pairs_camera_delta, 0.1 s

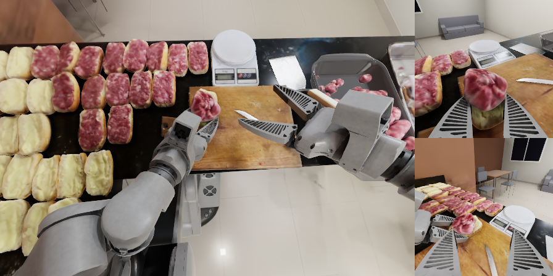R 128 -80 387, -64 -49 60, 71 -66 22, 119. L -11 -68 490, 30 -57 77, 91 41 -5, 70. Camera 494, 4 -27 -96

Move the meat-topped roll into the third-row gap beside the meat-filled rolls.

R: position x=+0 y=+0 z=+0 grip=+1 | L: position x=+1 y=-3 z=-8 rotation rx=+4.7 ry=+2.7 rz=-0.5 grip=-3
